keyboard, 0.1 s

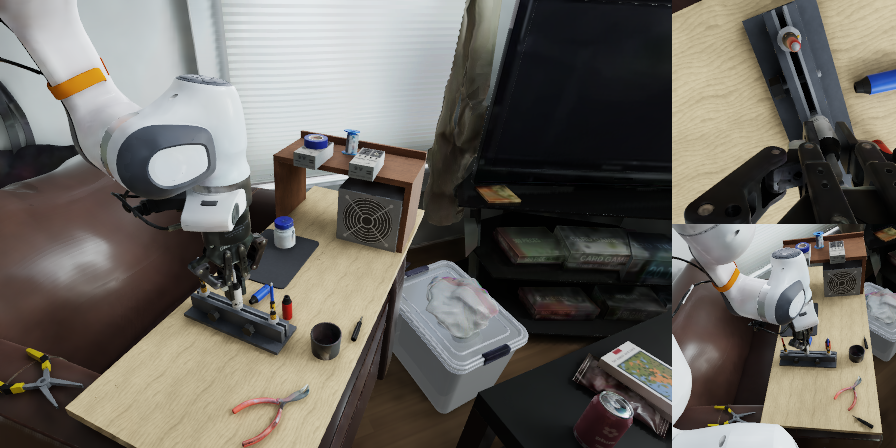R -156 443 499, 1 100 1, 70 -1 71, 20. Camera 744, 2 52 85, 100 -4 0

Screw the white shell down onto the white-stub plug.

> e9 x1
